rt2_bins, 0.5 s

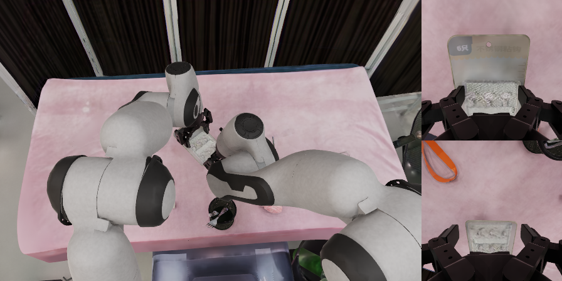R 466 36 160, 23 19 -96, -67 74 -1, 85. L 556 115 115, -13 -11 -99, 66 -75 0, 75. Camera -13 54 1158, 47 1 -88, 0 -100 -1

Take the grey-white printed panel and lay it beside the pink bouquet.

0 137 136 124 128 128 128 0 128 128 128 128 128 128 59
